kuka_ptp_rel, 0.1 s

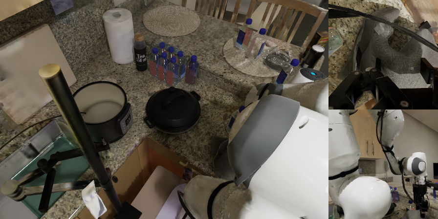R joints 12 -21 -18 -160 -9 139 -136, 363 -30 183, -1 0 -100, -66 -75 1, 60. Camera -211 69 934, 52 33 -79, 53 -85 0

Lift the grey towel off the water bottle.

GRIP(23.2)
